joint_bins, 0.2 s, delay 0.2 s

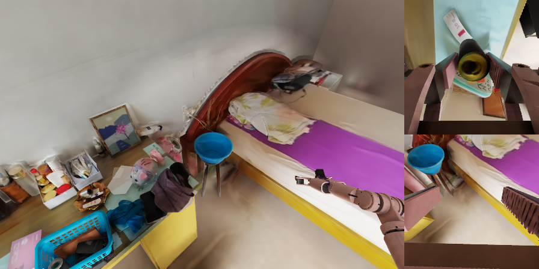R joints -101 83 116 -96 31 45 -15, 577 -460 143, 73 0 -68, 0 -100 0, 81. L joints -21 -58 33 -97 -77 77 66, 86 823 225, 0 0 -100, -57 -82 0, 40. Torso joints 270. Base. Camera 58 -1 869, 75 0 -66, -1 -100 -1

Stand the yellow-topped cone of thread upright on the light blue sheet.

128 128 128 128 128 128 128 255 110 125 152 148 137 109 140 0 128 128 128 128
